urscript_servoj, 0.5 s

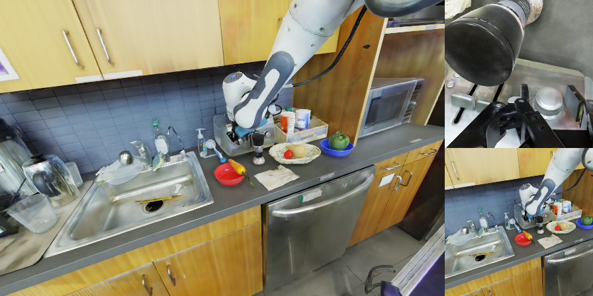R joints 40 41 -28 -99 -12 151 34, 721 150 119, 35 -28 -89, 12 96 -26, 45. Camera 77 559 451, 82 -38 -43, -46 -88 -12
servoj([0.6990, 0.7147, -0.4841, -1.7303, -0.2065, 2.6325, 0.5857])
rq_move(121)

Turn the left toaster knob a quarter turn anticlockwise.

servoj([0.6749, 0.7598, -0.4704, -1.6946, -0.1981, 2.6678, 0.5952])
rq_move(119)
